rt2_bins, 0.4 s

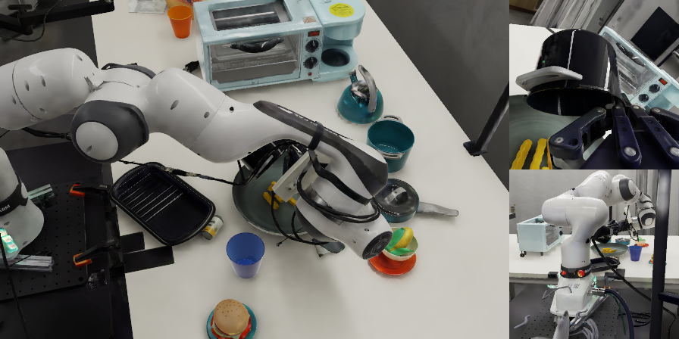R 638 -28 153, -18 97 -16, 77 24 59, 5. Camera 363 -846 1031, 15 65 -75, 97 -23 0

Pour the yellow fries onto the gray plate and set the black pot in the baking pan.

0 132 124 129 132 149 125 255
